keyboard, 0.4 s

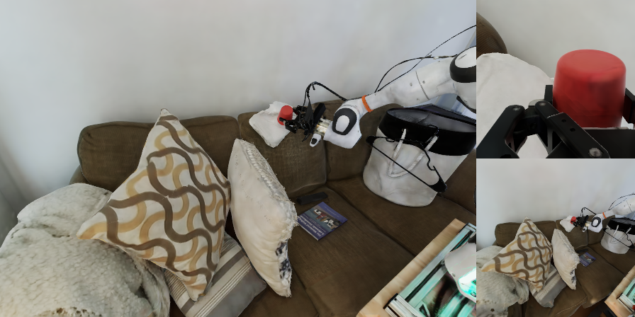R 254 428 1056, -81 -7 58, 51 -55 66, 66. Camera 873, 4 55 83, 100 -7 0

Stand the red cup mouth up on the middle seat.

> d56 f34 s97 i26 q14 l21 x41
